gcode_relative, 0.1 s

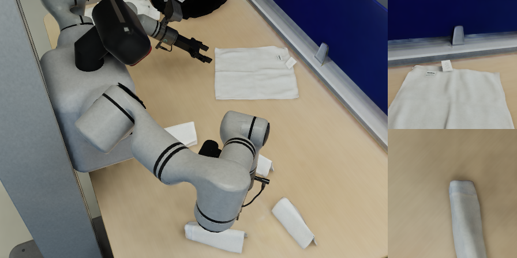R 244 -299 151, 3 4 -100, 70 71 5, 19. L 424 327 143, 80 -21 -56, -24 -97 2, 64. Camera -70 -785 1082, 25 62 -74, 93 -37 0

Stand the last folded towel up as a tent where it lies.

T1 G91 G1 X3.1 Y0.8 Z0.3 A-0.3 B0.4 C0.0 S19.8
